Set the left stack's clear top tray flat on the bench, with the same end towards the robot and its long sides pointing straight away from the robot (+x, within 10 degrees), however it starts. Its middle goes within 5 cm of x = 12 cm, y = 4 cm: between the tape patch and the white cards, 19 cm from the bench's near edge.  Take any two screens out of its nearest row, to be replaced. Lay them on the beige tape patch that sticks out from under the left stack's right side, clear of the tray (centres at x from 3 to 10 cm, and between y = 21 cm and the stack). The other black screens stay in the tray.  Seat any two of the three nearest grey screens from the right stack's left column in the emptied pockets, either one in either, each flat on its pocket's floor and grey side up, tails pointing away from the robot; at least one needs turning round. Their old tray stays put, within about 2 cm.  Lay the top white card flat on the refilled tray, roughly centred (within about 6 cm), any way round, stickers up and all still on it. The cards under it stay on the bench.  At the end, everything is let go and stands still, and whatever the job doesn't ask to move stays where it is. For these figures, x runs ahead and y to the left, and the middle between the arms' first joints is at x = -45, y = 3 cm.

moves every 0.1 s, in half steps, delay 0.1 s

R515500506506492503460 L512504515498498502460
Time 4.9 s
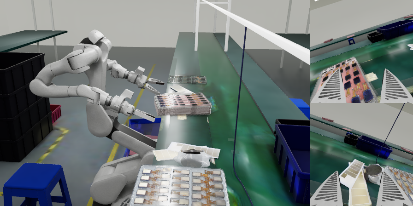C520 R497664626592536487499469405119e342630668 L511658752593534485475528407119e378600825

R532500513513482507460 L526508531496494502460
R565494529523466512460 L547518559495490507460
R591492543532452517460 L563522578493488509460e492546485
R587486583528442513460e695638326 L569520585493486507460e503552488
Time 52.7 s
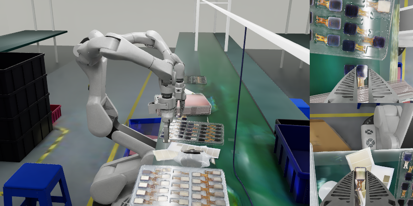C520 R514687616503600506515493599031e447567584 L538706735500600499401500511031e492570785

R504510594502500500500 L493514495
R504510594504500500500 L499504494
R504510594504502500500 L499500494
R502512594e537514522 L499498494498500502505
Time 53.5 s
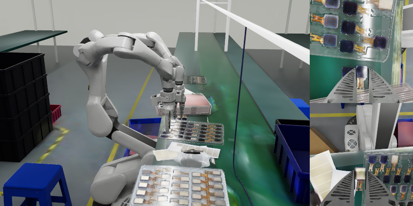C520 R518689655504599512517488598031e462568594 L537707735499600499401500512034e493571785

R498512595502502500500 L500488500
R498512595502502500500e540526536 L500470500500500502505
R500512595502500502500e540532538 L500456500500500502505
R496518593504502504500 L502416504
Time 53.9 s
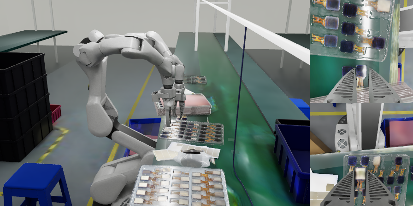C520 R519690675505599515518485597031e470571602 L537703734498600499401499512037e492567786

R500516593 L503382508
R502516590502502500500 L510380541
R501516586 L514396573e450450562
R500524570502500500500e527538541 L517430567e457468553
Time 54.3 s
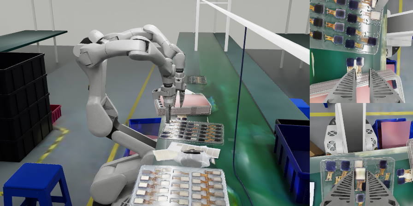C520 R521693694505598517520482596031e477576612 L537682742497600499401498512038e486558791

R500532554e520544534 L511460549
R497542532 L507480525
R499540524 L505490508
R498532518
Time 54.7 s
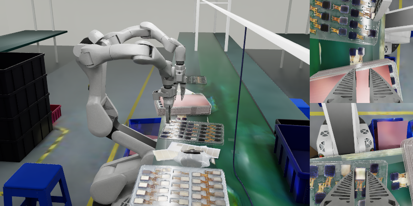C520 R521699703505598518520481596031e481582618 L539677748498600498401498511038e482555797

R500524514
R501512508 Le497484492
R500504502 Le497484492
L508492495
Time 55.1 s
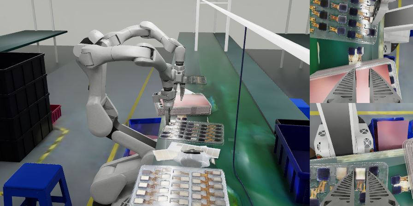C520 R521702705505598518520482596031e482584620 L538677749498600499401498512038e482554796

L502498498
hold
hold
hold
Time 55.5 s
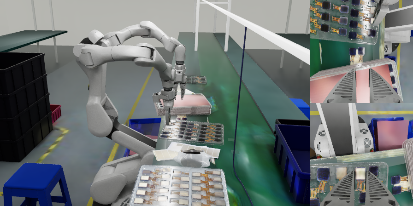C520 R521702704505598518520482596031e482584620 L538677748498600499401499511038e482553796

hold
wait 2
R502504500
R502508498500502500500
R502510498
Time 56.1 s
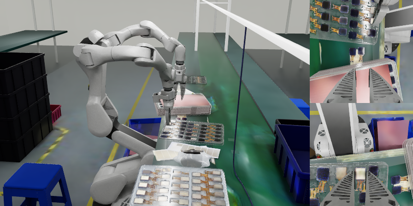C520 R521703705505598518520482596031e482585620 L538677748498600499401499511038e481553796

R500510500
R500510500
R500510498
R500510496
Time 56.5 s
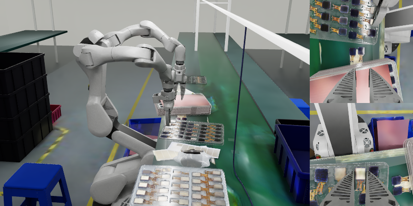C520 R521704705506598518520481596031e482586621 L538677748498600499401499511038e481553796

R500508496
R500508496
R500508496
R499506494
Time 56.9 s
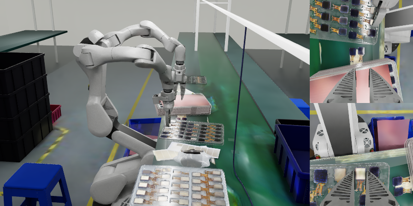C520 R521705705506598518520481596031e482586621 L538677748498600499401499511038e481553796

R499506492
R499504492
R499504492
R499504492
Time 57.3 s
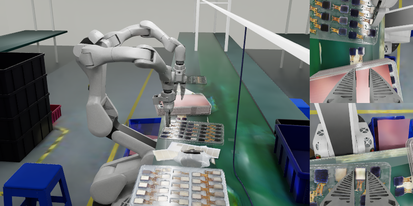C520 R521706704506598518521481596031e482586620 L538677748498600499401499511038e481553796

R497502492
R497502494
R498502496
R500502496
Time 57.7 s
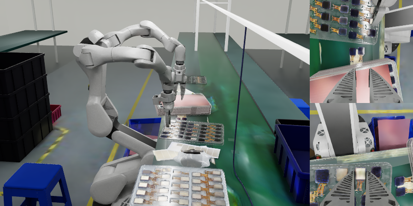C520 R521706703506598518521481596031e482586620 L538677748498600499401499511038e481553796

R500502496
R500502496
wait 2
R500500498500500502505
R500500498500500502504
hold
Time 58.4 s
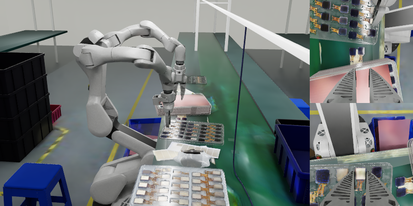C520 R521706703505598518521481596034e482586620 L538677748498600499401499511038e481553796

hold
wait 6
R498496500
R498492500
R498484502
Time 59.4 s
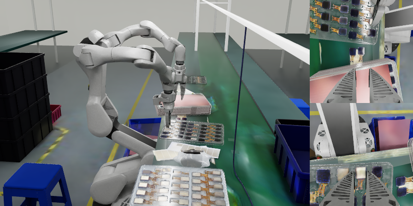C520 R520706703504598518521482596034e481586620 L538677748498600499401499511038e481553796

R500478502
R502466504500500498540
R504458502500500498540
R518458460498502498540
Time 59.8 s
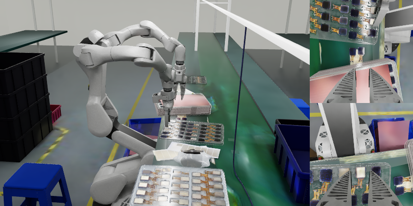C520 R520701703504598517521482596070e480583617 L538677748498600499401499511038e481553796

R529464416496504500538
R538478383492506501527e472498443
R547490372492506501511e470510443
R544496371492506501500
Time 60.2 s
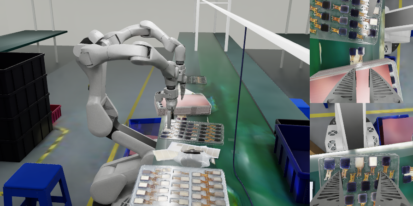C520 R526696683504599513524486596107e477581610 L538677748498600499401499511038e481553796

R540500367492506501500
R542496367492506501500
R544494367492508501500e479520470
R544496367490506501500e484524478
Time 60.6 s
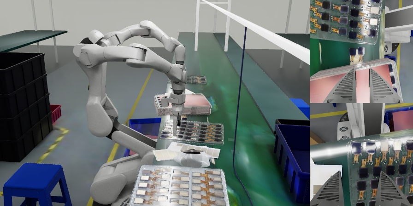C520 R534695656503600507528492596108e472583602 L538677748498600499401499511038e481553796

R538502367492506503500
R535506380492506503500
R533510392492506501500
R517526438
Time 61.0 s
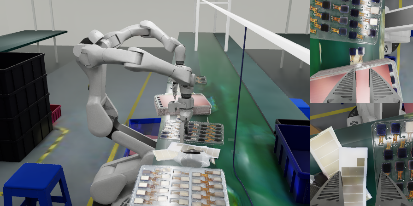C520 R542696631502600501532498595108e471587601 L538677748498600499401499511038e481553796

R506536479
R498524498
R498510498
Re498510498
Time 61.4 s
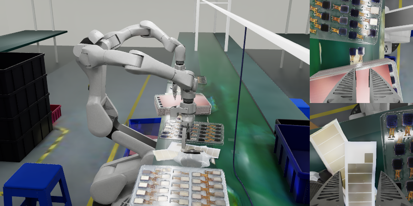C520 R542700628502600501533499594108e471590601 L538677748498600499401499511038e481553796

hold
hold
hold
hold
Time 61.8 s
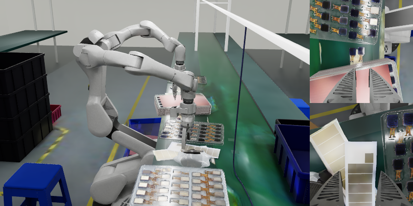C520 R542701628501600501533499594108e471591601 L538677748498600499401499511038e481553796

hold
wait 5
R498512502
R498520502
R500522504
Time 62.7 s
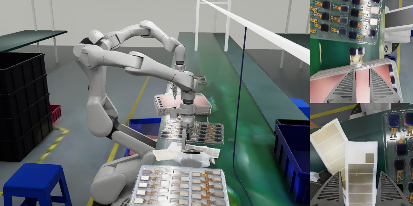C520 R542703628501600500532499595108e471592601 L538677748498600499401499511038e481553796

R502518502
R504516500
R504514500
R504508500
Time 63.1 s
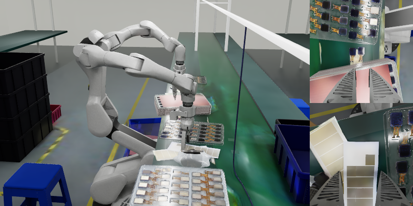C520 R542706629501600500532499595108e471593602 L538677748498600499401499511038e481553796

R504508500
R504510500
R504506500
R504504500
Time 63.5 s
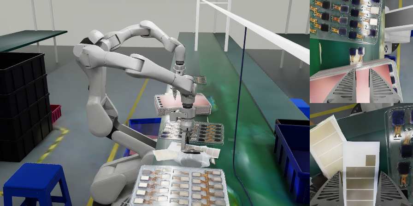C520 R542707628501600500532499595108e471594602 L538677748498600499401499511038e481553796

R504506500
R504504502500500498495
R504502500500500498495
R504500502500502498492
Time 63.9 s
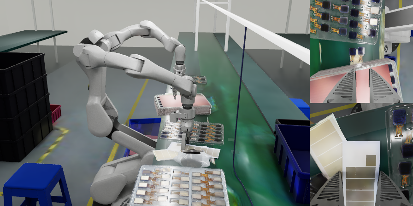C520 R542708629501600500531499595103e471594602 L538677748498600499401499511038e481553796

R504498500500502498492
R504498502502500500492
R504498502502500500492
R504500502500502500495
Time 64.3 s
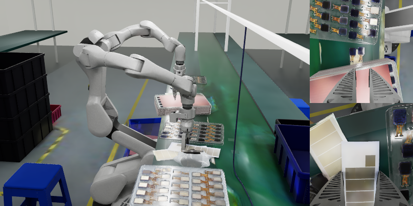C520 R542708628502600500532499595099e471594602 L538677748498600499401499511038e481553796

R500500502500502500495
R500500500500500500506
hold
hold
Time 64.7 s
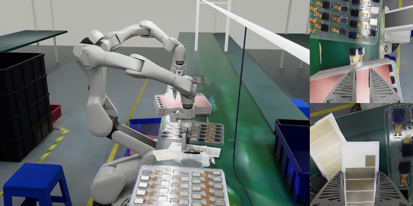C520 R542708629502600500532499595099e471594602 L538677748498600499401499511038e481553796

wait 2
R500496500
R500492500
R500474500
R500460502
R503444530
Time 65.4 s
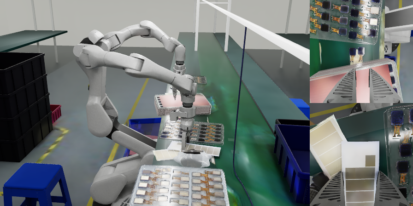C520 R542704629502600500532499595099e472592602 L538677748498600499401499511038e481553796

R504436558500496500500
R513460601500494498500
R516488631500492498500
R512502646500490500500
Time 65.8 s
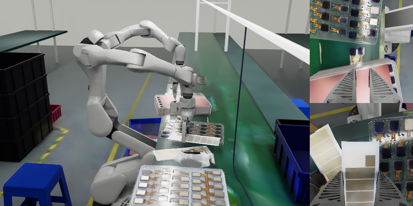C520 R544696646502600500529499596099e475589608 L538677748498600499401499511038e481553796

R507508644500492500500
R507510644500492500500
R507510644500492502500
R505522624500492502500
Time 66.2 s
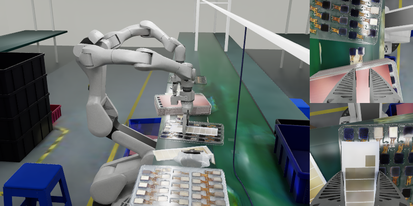C520 R546697675502600501524499597099e482592624 L538677748498600499401499511038e481553796

R501534602500494500500
R496542557
R496542521
R498530502
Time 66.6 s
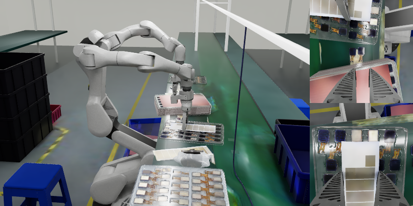C520 R547704688502600501522498598099e485598637 L538677748498600499401499511038e481553796

R496518500
R498510498
R500506496e503492506
R500504496e503492506
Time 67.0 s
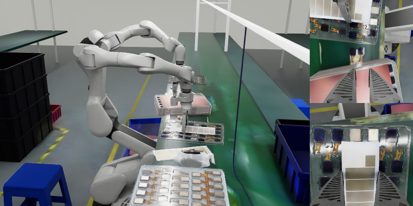C520 R546707688501600501522499598099e484599638 L538677748498600499401499511038e481553796

R504496500
hold
hold
R500498500500500500515
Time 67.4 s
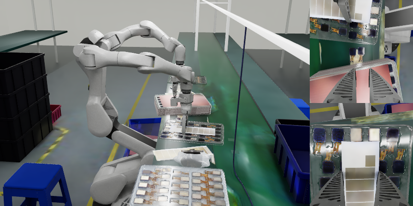C520 R546707688501600501522499598099e484599638 L538677748498600499401499511038e481553796

R500498500500500500515
R500498500500500500510
hold
hold
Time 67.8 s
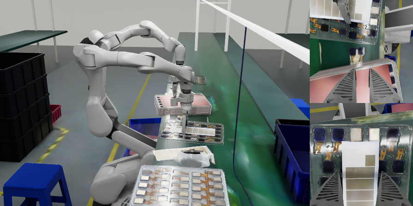C520 R546706688502600501522499598112e485598638 L538677748498600499401499511038e481553796

hold
R500494500
R500488500
R500474502
R500460502
R499424490
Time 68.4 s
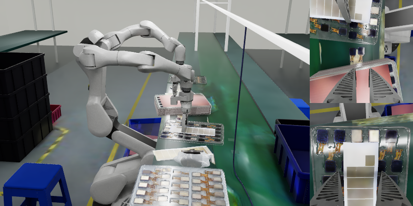C520 R546702688501600501521499598112e485594635 L538677748498600499401499511038e481553796

R499394476
R496400440e491410435
R486422409e477412416
R491446420
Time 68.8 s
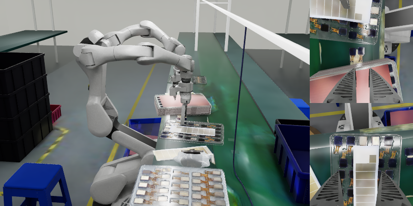C520 R543685677501600500521500598112e483583626 L538677748498600499401499511038e481553796

R495464450
R495484476
R499494492e498486496
hold
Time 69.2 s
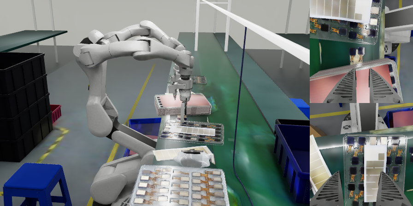C520 R542680670501600501522499598112e481576619 L538677748498600499401499511038e481553796

hold
hold
hold
hold
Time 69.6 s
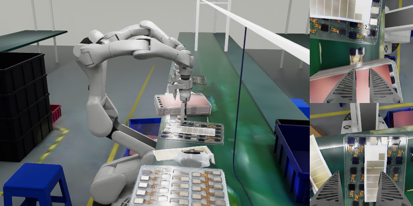C520 R542680671502600501521499598112e481575619 L538677748498600499401499511038e481553796

hold
hold
hold
hold
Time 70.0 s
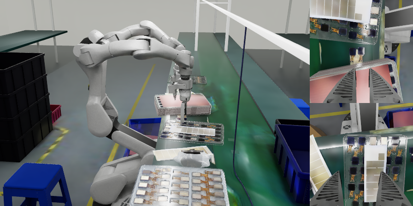C520 R542680671502600501521499598112e481575619 L538677748498600499401499511038e481553796

hold
hold
hold
hold
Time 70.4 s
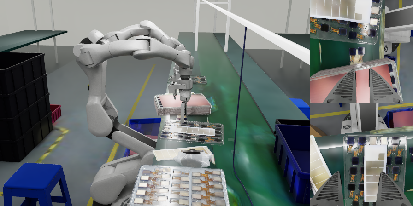C520 R542680671501600501522499598112e481575619 L538677748498600499401499511038e481553796

hold
hold
hold
hold
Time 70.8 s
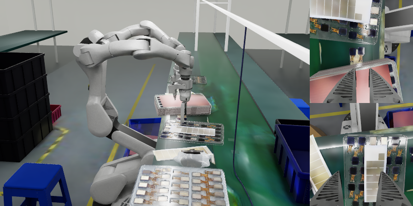C520 R542680671501600501522499598112e481575619 L538677748498600499401499511038e481553796

done
